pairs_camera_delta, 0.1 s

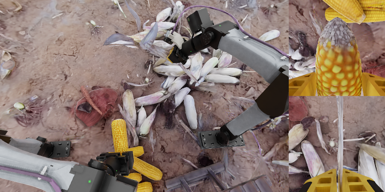R 111 -173 670, -63 17 76, 35 -81 47, 2. L -85 220 554, 19 -1 98, -97 13 19, 48. Camera 991, 4 -41 -91

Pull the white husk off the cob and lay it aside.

R: position x=+37 y=-25 z=-2 rotation rx=+3.5 ry=+7.4 rz=+13.9 grip=-2 | L: position x=-6 y=+14 z=+1 rotation rx=-3.4 ry=-4.5 rz=-12.3 grip=-43
